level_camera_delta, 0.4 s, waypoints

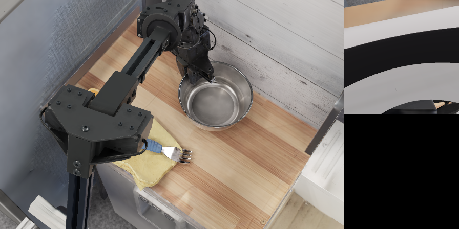R 32 784 431, 12 98 -13, 67 -18 -72, 6. Camera 839, 0 91 41, 100 0 0

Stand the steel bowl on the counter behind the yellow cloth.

R499506501500500500494
